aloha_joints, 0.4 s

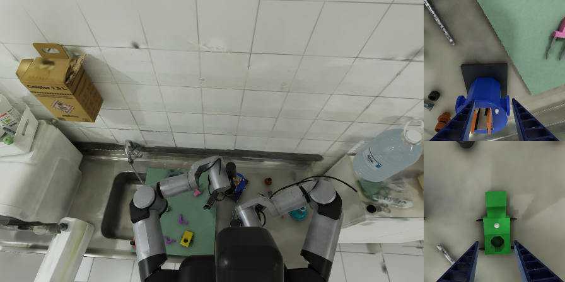R joints -97 -49 88 -135 -77 85 68, 242 -115 36, 18 -19 -97, -74 -68 0, 48. L joints -87 38 -57 -96 82 92 -132, 384 -2 116, 7 -10 -99, 58 82 -4, 51. Camera 58 50 1170, 48 0 -88, -2 -100 -1
[-1.525, 0.671, -0.987, -1.683, 1.430, 1.610, -2.309, 0.49, -1.687, -0.859, 1.527, -2.361, -1.341, 1.477, 1.185, 0.47]

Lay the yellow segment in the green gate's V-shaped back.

[-1.552, 0.718, -1.047, -1.716, 1.510, 1.612, -2.326, 0.50, -1.718, -0.889, 1.491, -2.375, -1.398, 1.490, 1.167, 0.47]
